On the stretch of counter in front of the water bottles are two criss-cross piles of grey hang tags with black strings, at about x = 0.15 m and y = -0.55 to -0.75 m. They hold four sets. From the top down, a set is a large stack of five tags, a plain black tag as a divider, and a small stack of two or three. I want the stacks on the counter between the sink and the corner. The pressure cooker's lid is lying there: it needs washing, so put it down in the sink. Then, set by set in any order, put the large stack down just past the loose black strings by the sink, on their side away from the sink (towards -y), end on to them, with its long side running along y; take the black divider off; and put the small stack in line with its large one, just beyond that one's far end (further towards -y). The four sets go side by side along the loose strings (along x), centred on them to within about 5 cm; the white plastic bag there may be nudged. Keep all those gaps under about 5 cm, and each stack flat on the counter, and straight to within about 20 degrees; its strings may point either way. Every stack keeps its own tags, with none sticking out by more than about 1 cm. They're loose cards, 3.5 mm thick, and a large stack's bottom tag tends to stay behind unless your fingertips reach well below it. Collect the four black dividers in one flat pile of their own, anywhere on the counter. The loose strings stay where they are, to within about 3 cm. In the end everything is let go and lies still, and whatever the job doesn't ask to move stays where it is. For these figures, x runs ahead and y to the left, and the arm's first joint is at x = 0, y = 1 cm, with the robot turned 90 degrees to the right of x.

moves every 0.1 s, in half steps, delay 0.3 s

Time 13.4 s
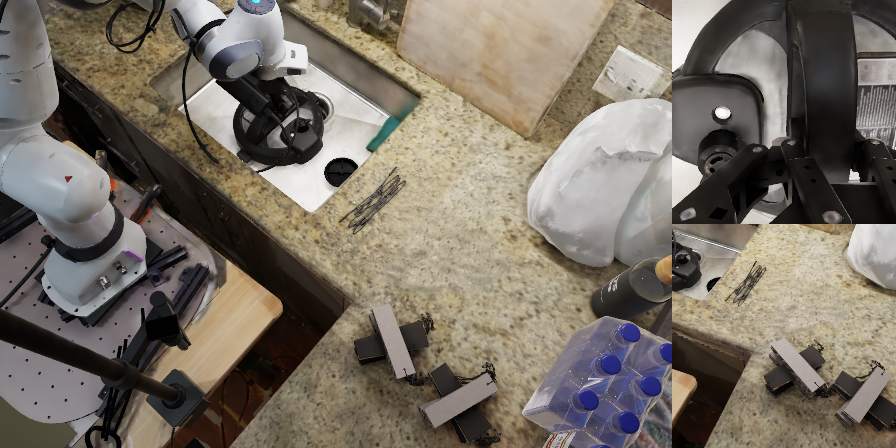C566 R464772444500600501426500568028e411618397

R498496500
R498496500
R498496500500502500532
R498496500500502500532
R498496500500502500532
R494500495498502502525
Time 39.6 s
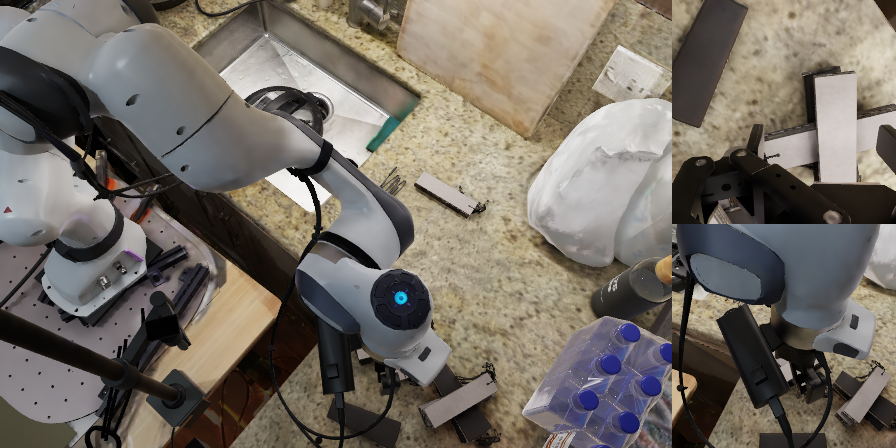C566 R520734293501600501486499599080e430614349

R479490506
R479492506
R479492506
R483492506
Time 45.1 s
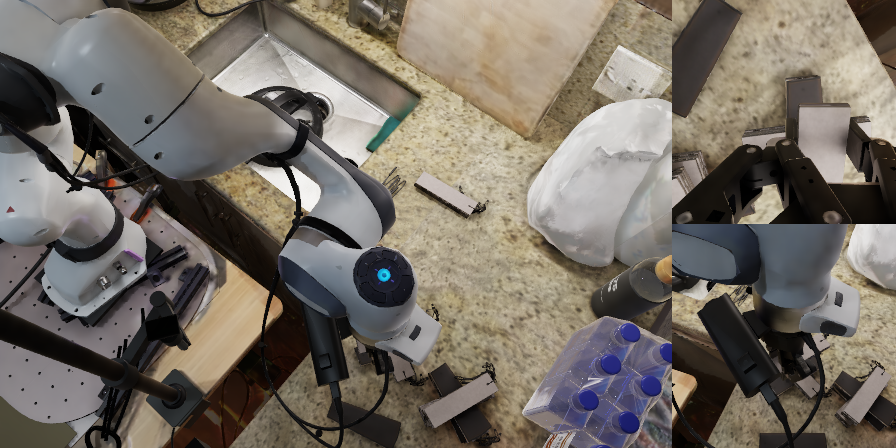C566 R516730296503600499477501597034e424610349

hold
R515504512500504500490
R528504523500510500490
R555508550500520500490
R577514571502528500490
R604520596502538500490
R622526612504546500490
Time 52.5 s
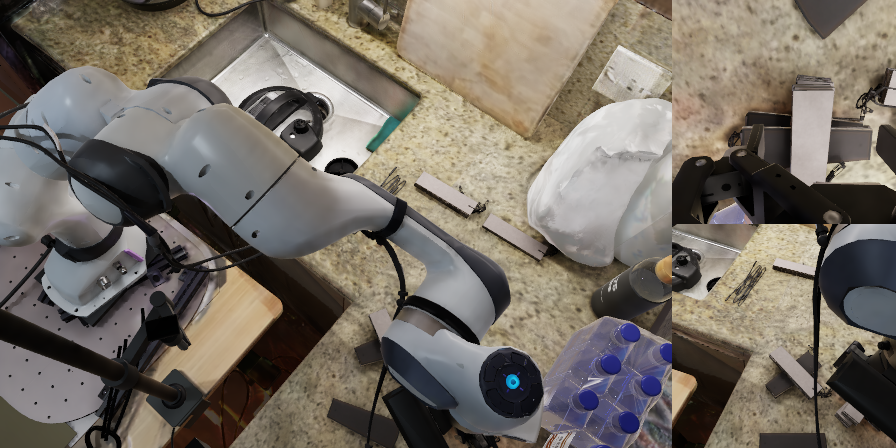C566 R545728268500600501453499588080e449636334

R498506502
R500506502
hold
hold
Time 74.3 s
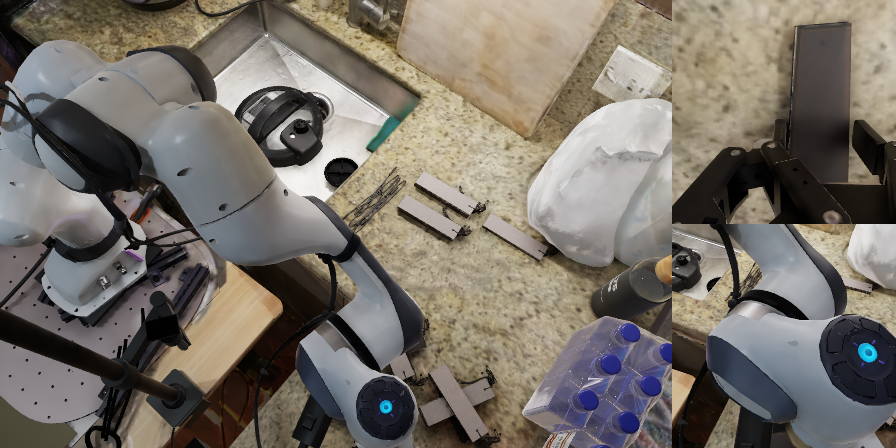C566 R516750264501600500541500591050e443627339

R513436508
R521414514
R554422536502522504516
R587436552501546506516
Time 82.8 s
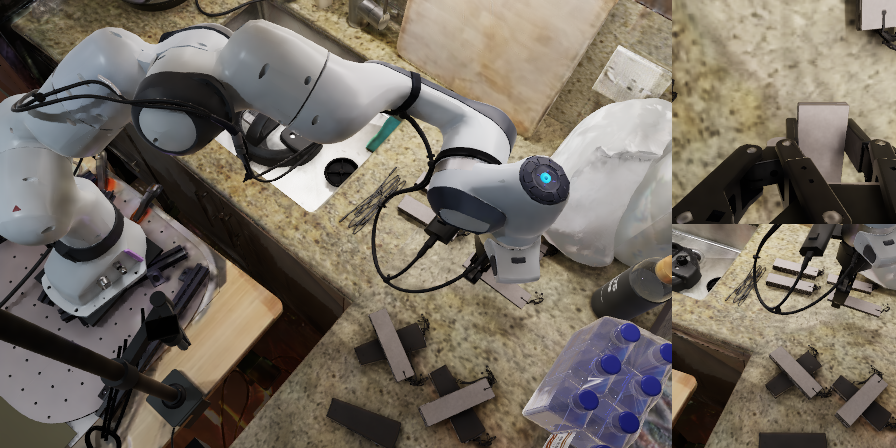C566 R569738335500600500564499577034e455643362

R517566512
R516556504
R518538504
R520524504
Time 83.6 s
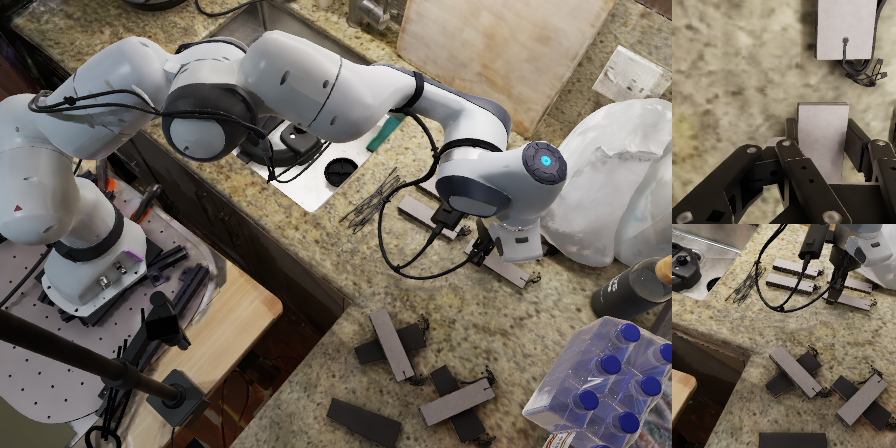C566 R572749344498600499558502581034e459651365

R513514506
R509512505
R508506505
R504502504
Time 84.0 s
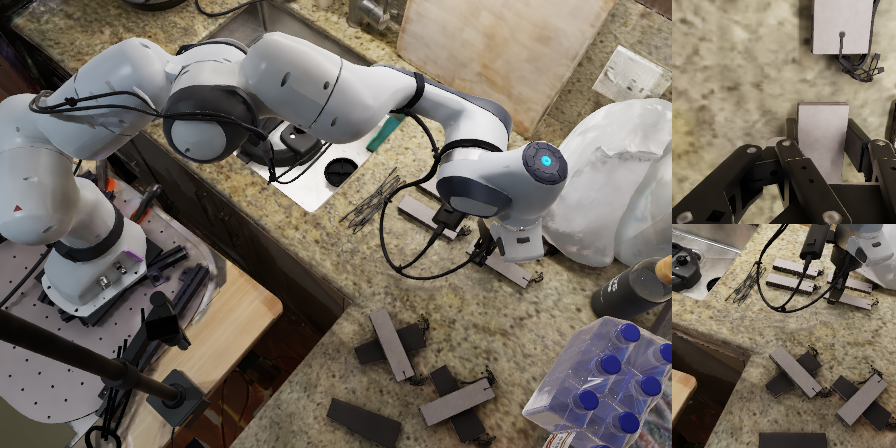C566 R573750344499600499558502581034e459652364

hold
hold
hold
hold
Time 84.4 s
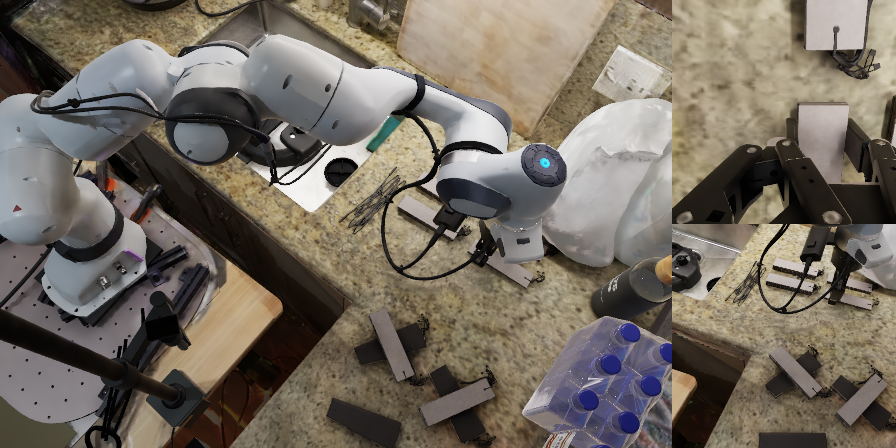C566 R574751344500600500559500581034e460653364

R498502500500500500520
R498502500500500500520
R498502500500500500520
R498500500500500500514
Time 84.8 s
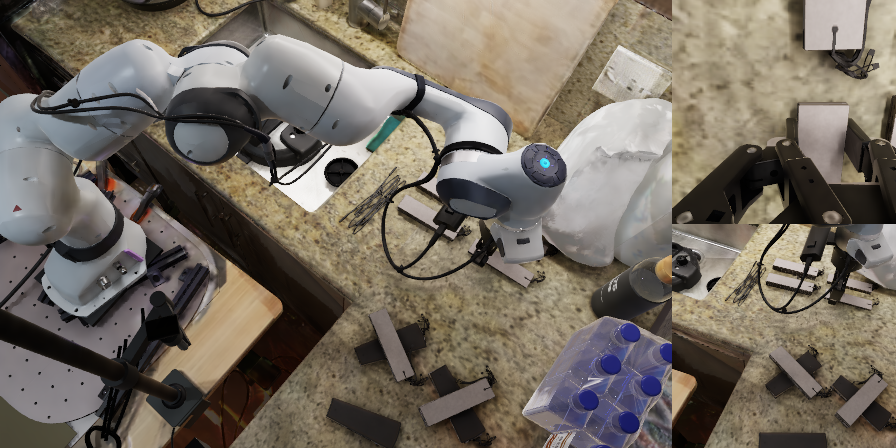C566 R574751344500600500559500581034e460653364

R498482500500500500506
R498464500
R495436491
R490412483
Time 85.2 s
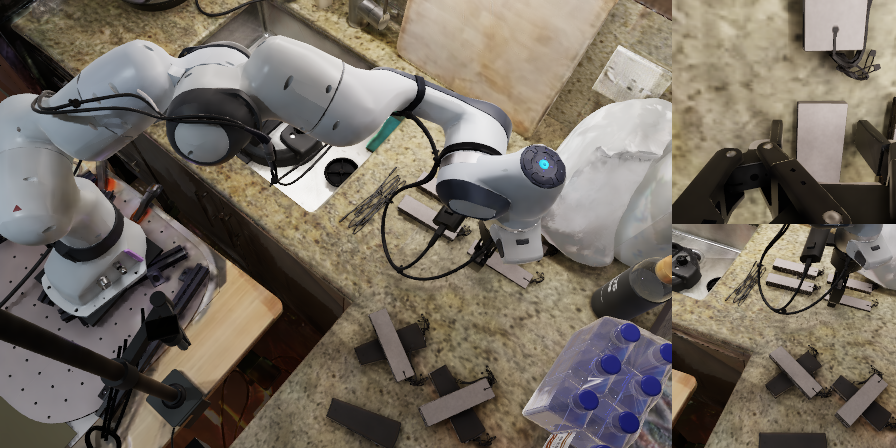C566 R574751345500600500559500581054e460653364

R471414451500492502500
R454426422499484506500
R432450386499466508526
R417468362499450508526
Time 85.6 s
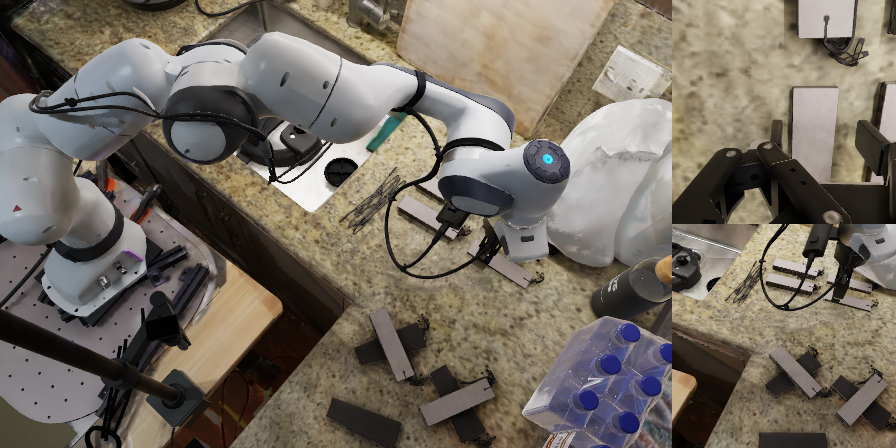C566 R576746344503600500559498581054e459651363

R408478349497440508523
R406480347497436506515
R410480353498434504508
R411478359500432504500
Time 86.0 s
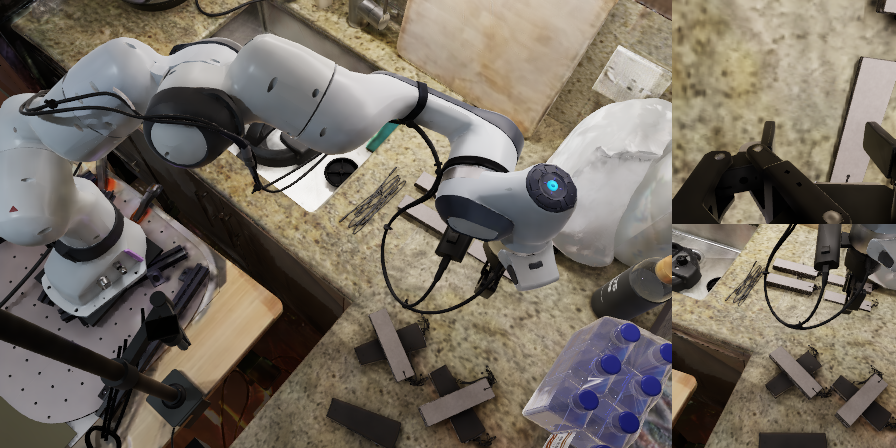C566 R571739327503600500544499590068e457646358

R415478364500432502500
R417478364500432502500
R422478373500434502500
R427478379500438502500
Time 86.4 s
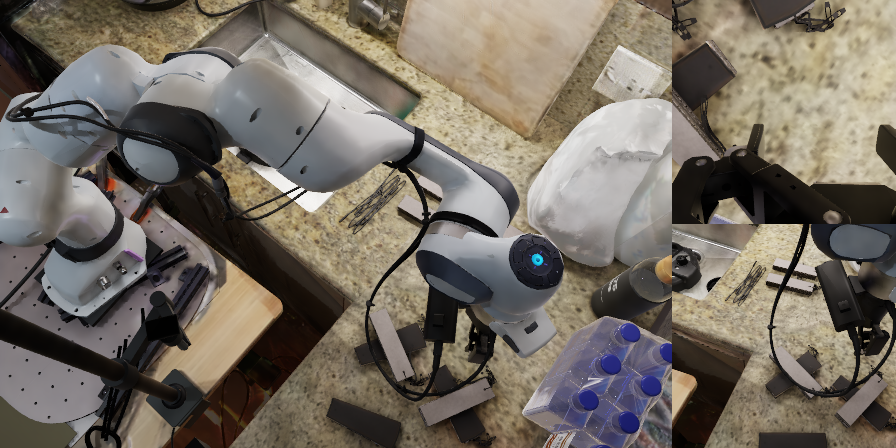C566 R561739301501600500513500599080e455641349

R439480401498446502500
R447482418498454502500
R460482445498464502500
R470482464498472502500
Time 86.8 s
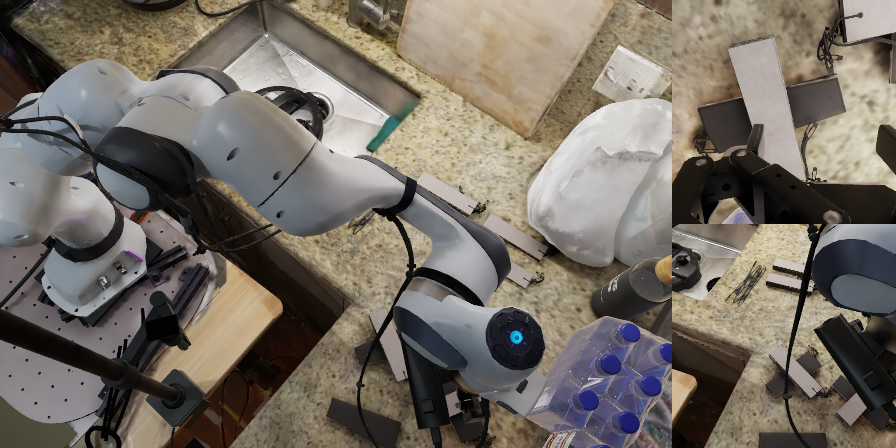C566 R551737279502600501482499598080e452639339

R480482484498482502500
R485482494498488504500
R488482501498492504500
R488484501498494504500
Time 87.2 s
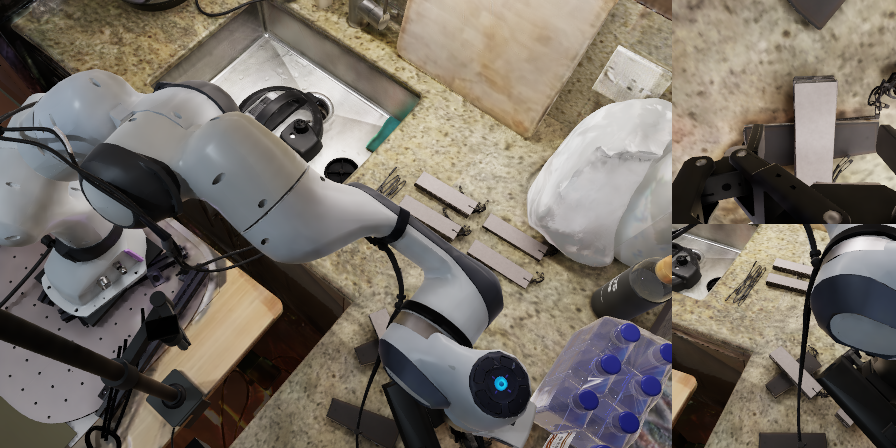C566 R546737270502600502466499594080e451638334

R488482501
R488482499
R488484499
R488488501
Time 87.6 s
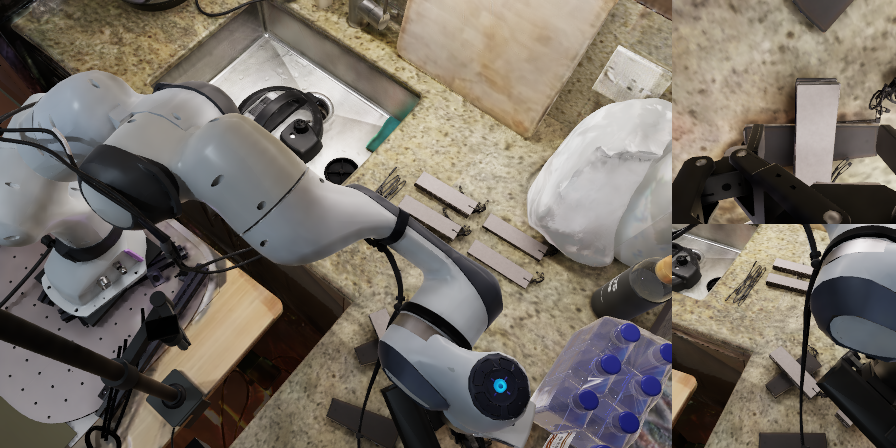C566 R546737269501600502463499593080e451638334

R488496503
R489500505
R493504505
R495504506
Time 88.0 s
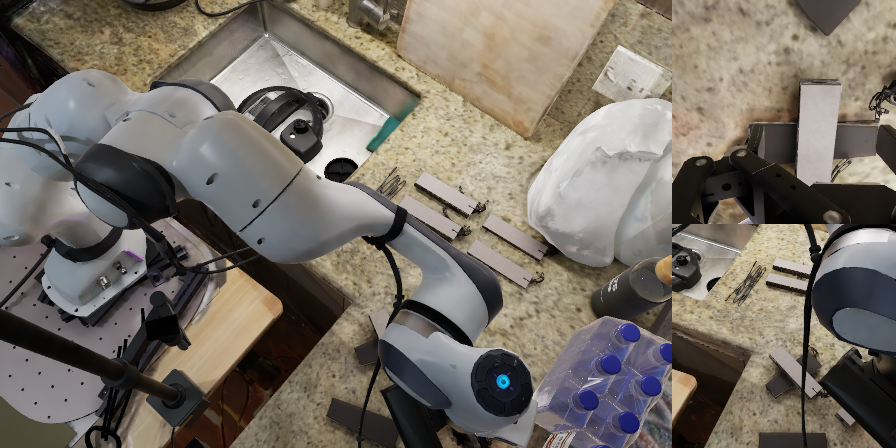C566 R546735268501600500461500592080e450637334

R498502504
hold
hold
hold
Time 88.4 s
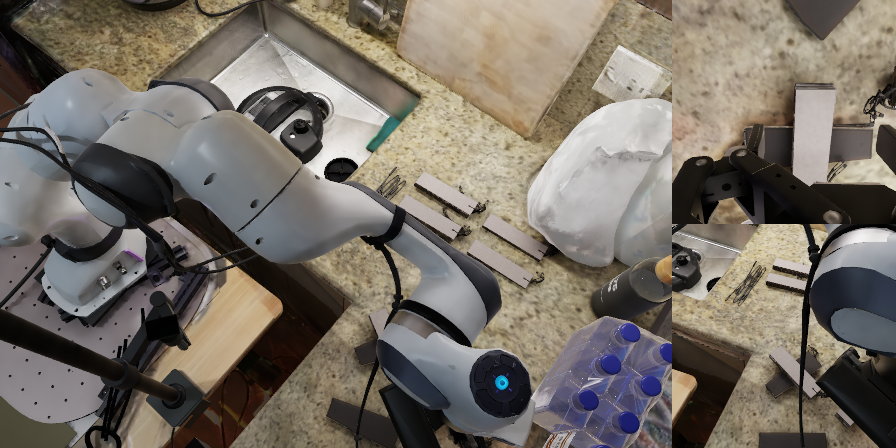C566 R545735269500600501461499592080e449636334

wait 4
R500516500498502500500
R500532498496502500500
R502556498494502501500
R507574495492502499500
R511574491492502499500
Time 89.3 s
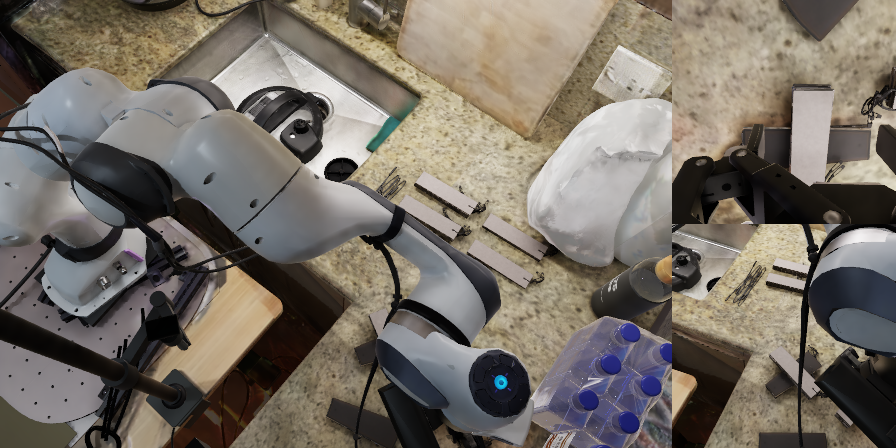C566 R544735269500600501461499592080e449636334

R513568487494502499500
R514546485494502497500
R516528486494502497500
R518514486496502496500
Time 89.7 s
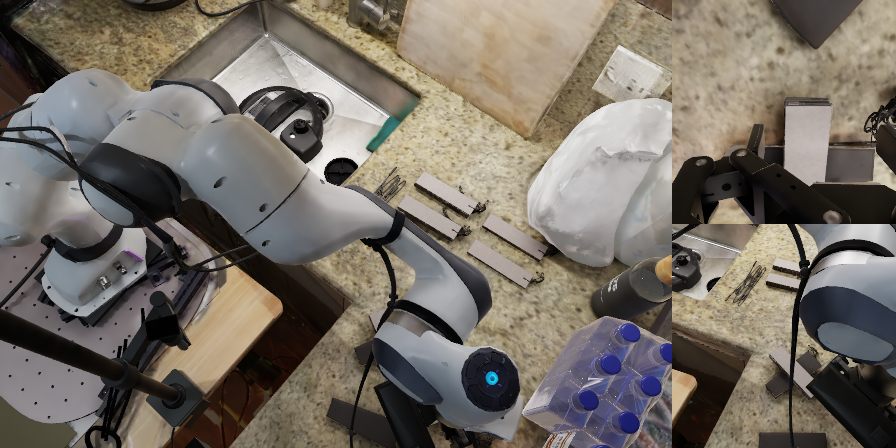C566 R543742270498600500461499592080e450638335

R517510488496502496500
R517508488496502496500
R517508488496502496500
R515510490496502496460
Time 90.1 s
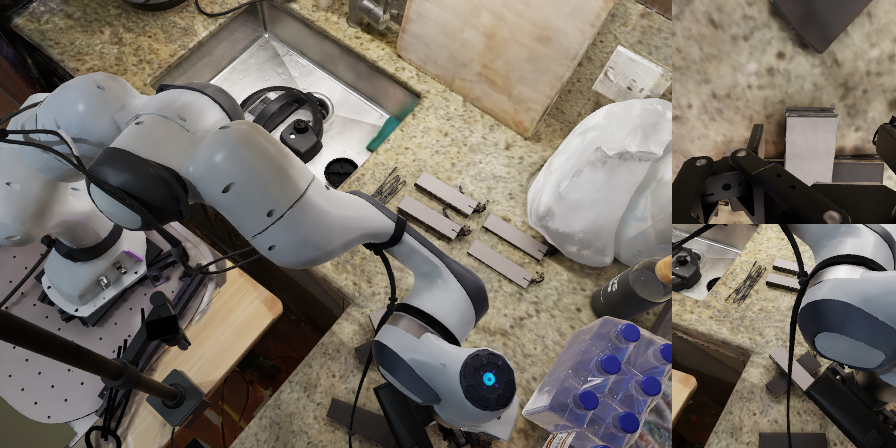C566 R542747270497600500461499592080e452640335

R513508493498502498460
R509506495500502498460
R508502497500502500460
R506500499500502500460
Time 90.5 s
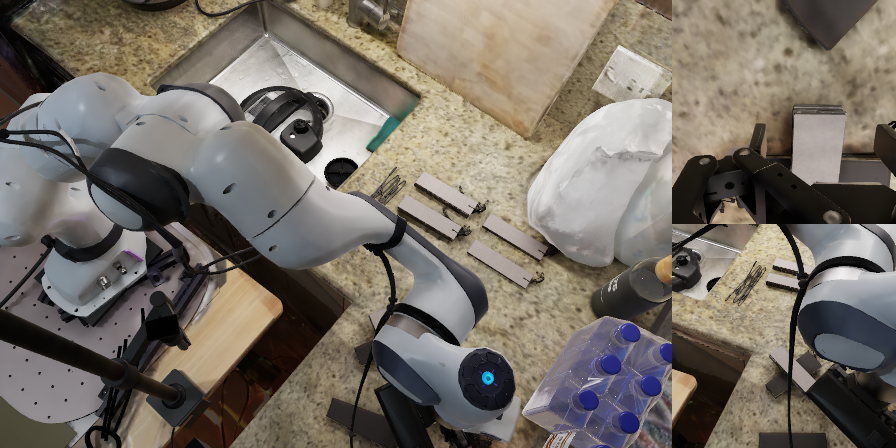C566 R543748269499600498461501592073e452640334

R504498498500502500460
R500498500502502500460
R498498500502500500465
R496488500502500500466
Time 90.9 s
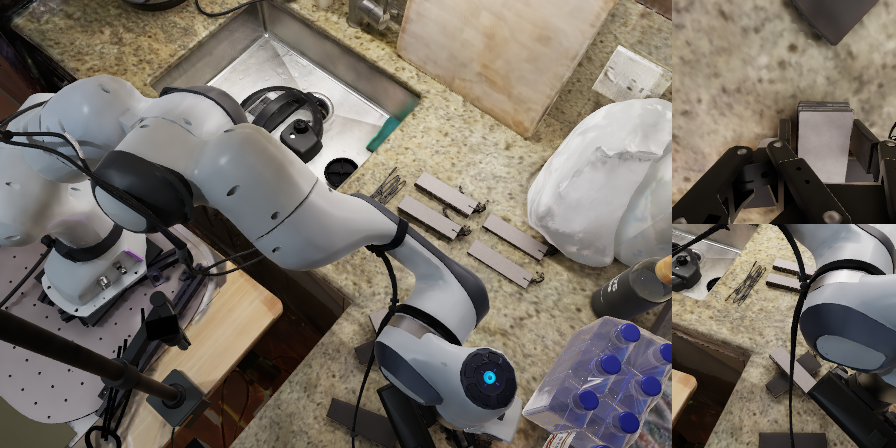C566 R545748269499600497462502592040e453641334

R498476502502500500466
R498458504
R495442506
R491440507
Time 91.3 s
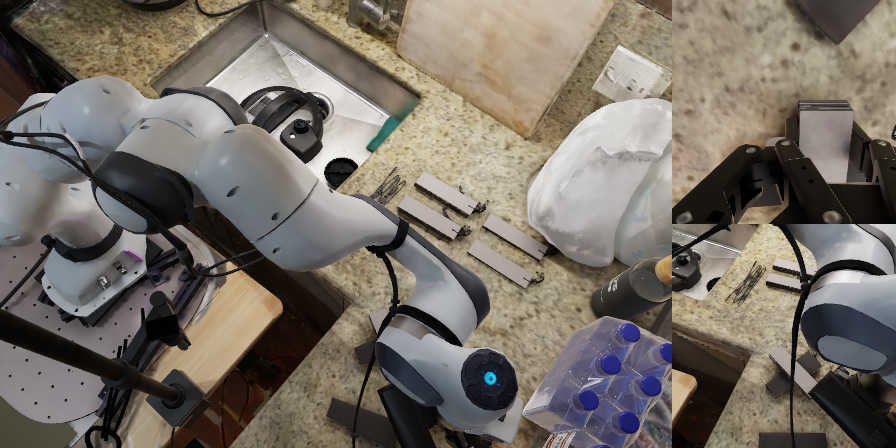C566 R545748268500600497462503593035e453641334

R487444509
R485460510
R483474510
R483484510
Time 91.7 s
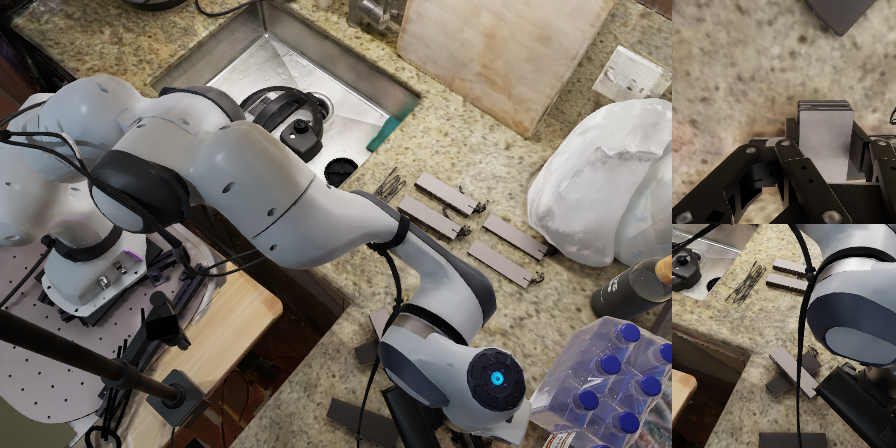C566 R546743267501600497462503592035e452640334

R483488510
R485490508
R487490507
R489494505
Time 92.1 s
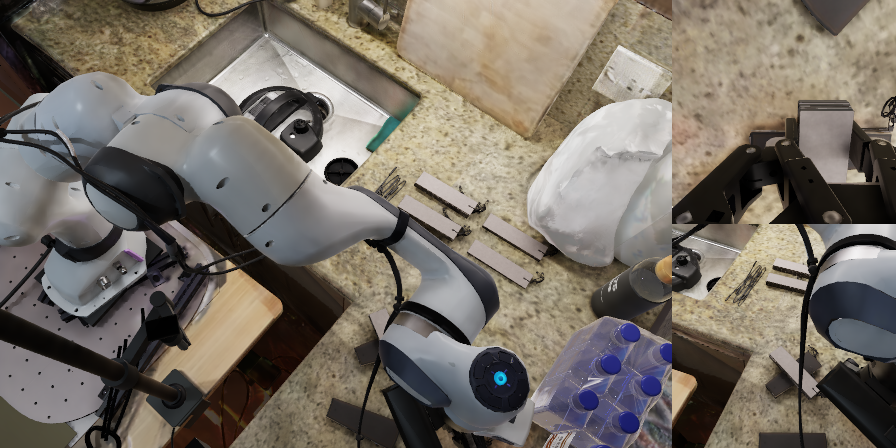C566 R546740268501600498462502593035e451639334

R492498503
R494500501
R496502500
hold
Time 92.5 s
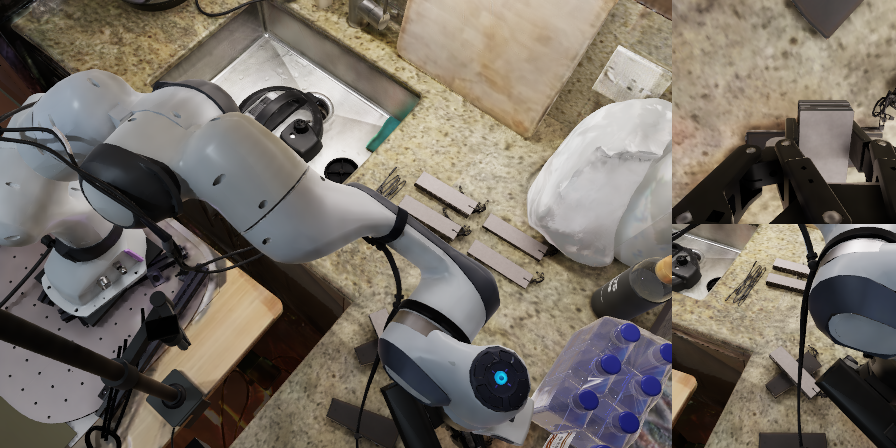C566 R545738269500600499462501593035e451638334

hold
hold
hold
hold
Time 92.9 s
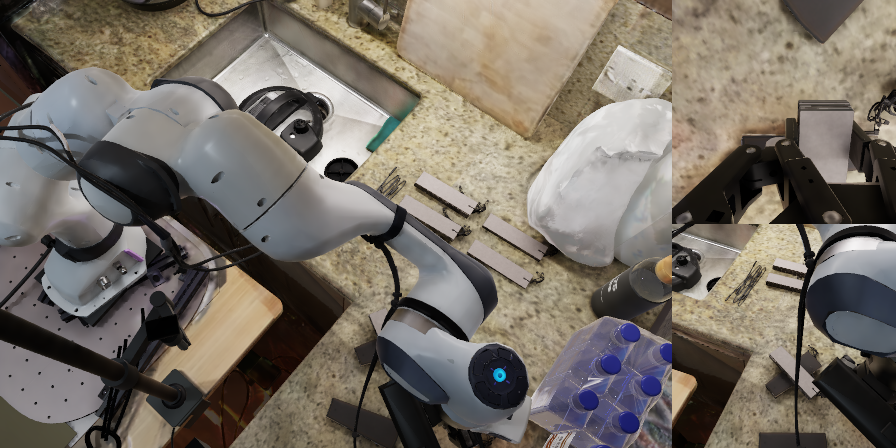C566 R544738269499600498462501592035e450637335

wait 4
R500500514500506498490
R499500530500512498490
R491500565500522498490
R483500595500532498490
R475500632502542498490
R469498655502550498490
R461498669502556496490
